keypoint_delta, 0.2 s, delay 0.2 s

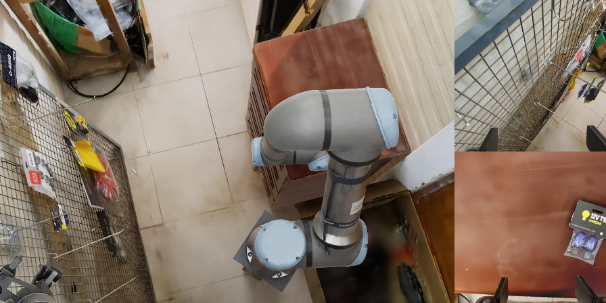R 233 1681 489, -3 99 10, 22 10 -97, 69. L -392 1152 12, -39 88 29, 58 -1 82, 87. Camera 1764, 0 97 24, 100 0 0

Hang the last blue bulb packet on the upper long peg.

R556532459537511477480493473
